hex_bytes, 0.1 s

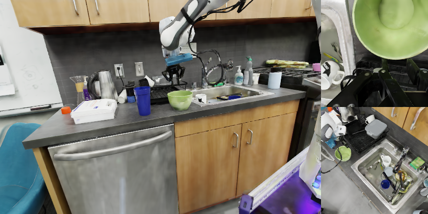R 76 162 916, 11 97 20, -96 15 -24, 35. Camera 434, -3 31 95, 100 8 0

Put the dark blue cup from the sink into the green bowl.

7ED69F83A7DE8048098CB
